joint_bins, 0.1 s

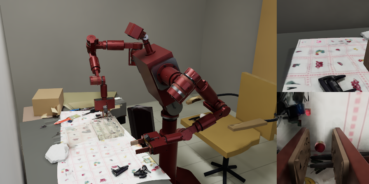R joints 25 80 -37 -99 86 54 0, 401 -247 18, 0 0 -100, 100 -1 0, 16. L joints 112 104 -89 -118 35 -15 -23, 377 421 148, 100 1 -7, 1 -100 -1, 74. Base. Camera 728 1544 869, -29 -89 -34, -95 31 0

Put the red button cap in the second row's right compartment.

127 128 128 128 127 128 128 52 128 128 128 128 128 128 128 255 128 128 128
